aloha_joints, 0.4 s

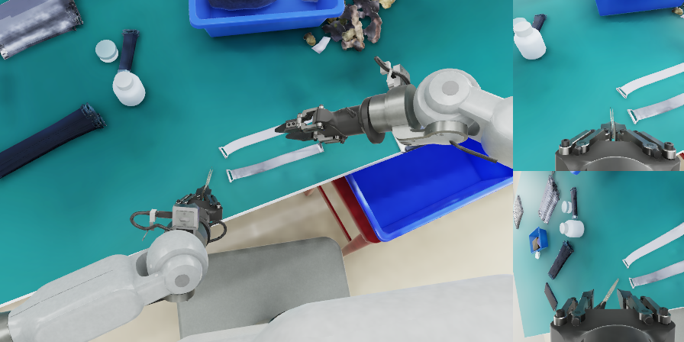R joints 21 17 -73 114 160 -28 21, 415 -80 208, 20 74 -64, -17 -62 -77, 36. L joints 34 -39 44 -129 -84 21 -69, 363 93 79, 62 -14 -77, -22 -98 0, 6. Camera 121 21 1040, 26 -4 -96, -15 -99 0
[0.599, -0.673, 0.766, -2.243, -1.463, 0.370, -1.205, 0.07, 0.374, 0.291, -1.273, 1.995, 2.794, -0.485, 0.364, 0.40]

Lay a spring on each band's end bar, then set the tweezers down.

[0.607, -0.647, 0.774, -2.256, -1.449, 0.362, -1.186, 0.05, 0.374, 0.291, -1.273, 1.995, 2.794, -0.485, 0.364, 0.40]
